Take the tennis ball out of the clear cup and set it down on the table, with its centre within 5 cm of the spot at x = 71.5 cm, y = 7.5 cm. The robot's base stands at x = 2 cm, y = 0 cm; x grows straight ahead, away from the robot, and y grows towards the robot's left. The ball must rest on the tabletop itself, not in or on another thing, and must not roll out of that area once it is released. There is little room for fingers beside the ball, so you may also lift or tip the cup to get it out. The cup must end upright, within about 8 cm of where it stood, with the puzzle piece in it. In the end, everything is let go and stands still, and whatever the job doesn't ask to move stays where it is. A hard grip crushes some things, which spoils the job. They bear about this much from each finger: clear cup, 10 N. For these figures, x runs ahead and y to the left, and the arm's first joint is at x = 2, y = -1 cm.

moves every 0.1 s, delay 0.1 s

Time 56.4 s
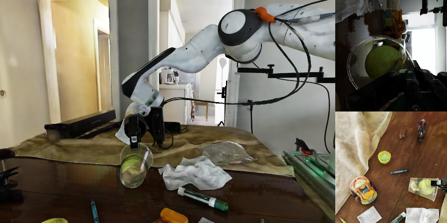C510 R473547376513514402493401485005e556469414

R500500498504500500495
R501499496509500502514
R502499494513500503500
R503500493518499504500
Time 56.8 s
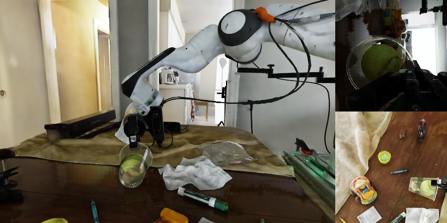C510 R472546376512515402493402484010e556468414

R507501491521498505490
R511503490522498505486
R514505491523498506489
R517507493523497506500
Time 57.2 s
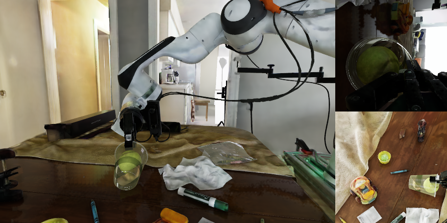C510 R470545374511528405495404471006e557460411

R518507497518497505500
R518506500514498504500
R517506503510498503495
R516508505508498503514
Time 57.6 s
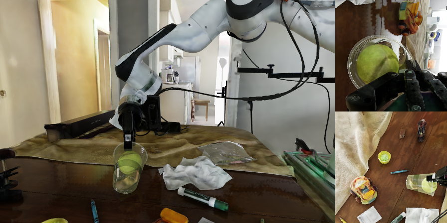C510 R470545371511539409498408460005e558451407

R514508505507498503500
R512508505507498503500
R511505502506498502496
R510502499504498501486
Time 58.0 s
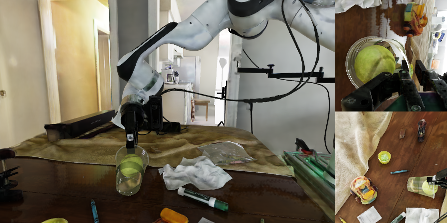C510 R472547373510543410500410457019e559449406

R508501497502499500486
R505501497500499499495
R503502498
R500502500
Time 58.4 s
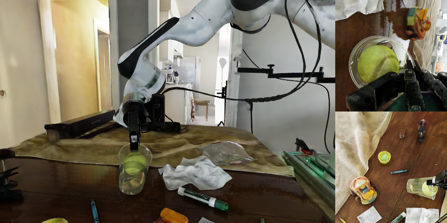C510 R474547372511546412501411454005e560446405

R499502500
R498501500
R498501500
R498501500
R498501500
R498501500
R498501500
R498500500
R498500500
R498500500
R498500500
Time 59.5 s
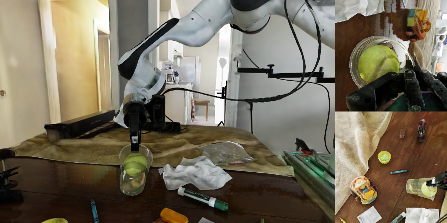C510 R475547372512545412501411454005e559446405

R498500500
hold
hold
hold
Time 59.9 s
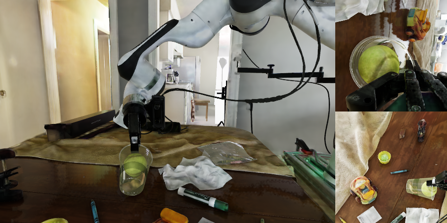C510 R474547373512545411501411455005e559447405

hold
R498501501498503498514
R497503503496505496508
R496504504494507495506
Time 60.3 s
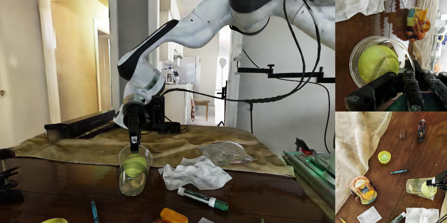C510 R474548373512544411500411455012e559447406

R496501505492506496500
R496497505490504497500
R497494503492502498500
R497494502494501498500
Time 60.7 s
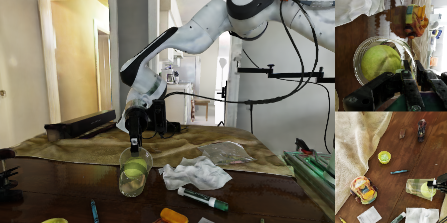C510 R474550374509539408495408461013e559451408

R497494500497501499500
R497494499
R498494498
R498494498
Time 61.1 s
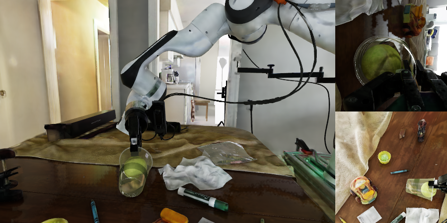C510 R474549375509536407495407463013e558453409

R499495499
R500497500
R501498500
hold
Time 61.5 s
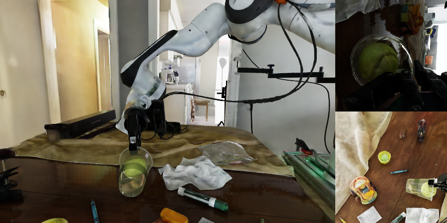C510 R473548374508535407494407464013e558453409

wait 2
R501500502498501500500
R501500504496502499500
R501500504496502499500
R501502503497501500500
R500503501
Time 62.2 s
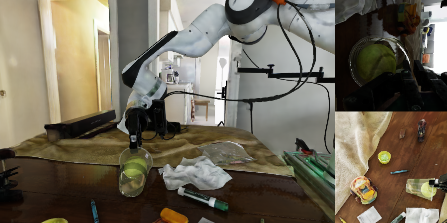C510 R473547375507532406493406467013e559454410

R499502500
R498502499
R498502499
R498502499
R499502499
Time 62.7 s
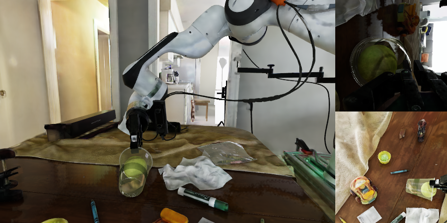C510 R474548375507531405492406468013e559454411

hold
hold
hold
hold
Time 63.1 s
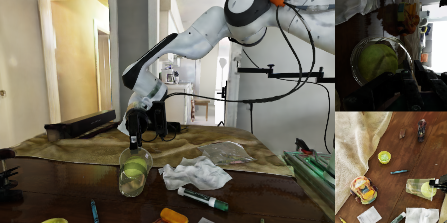C510 R473548375507531405493405468013e559455411

hold
R500500500501500500491
R501500500501500500491
R501498500498500499494
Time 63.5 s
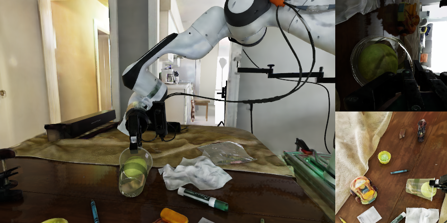C510 R473548375507531405493405468008e559455411

R501497500496500499500
R500495500492500499500
R499494500489501499500
R499495502486501499496
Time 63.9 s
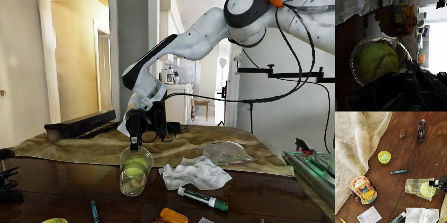C510 R474547375508528404493404472004e558456411

R498495503485501498514
R497497503488501499500
R496498503492501499500
R496497503496501500495
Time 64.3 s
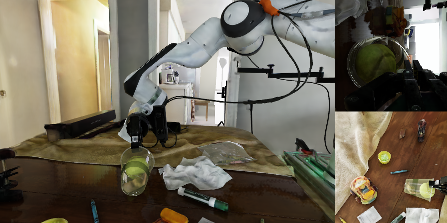C510 R474547375508516402492402483014e558462413

R496496502498501500486
R497495502499501499488
R498496501
R499497501
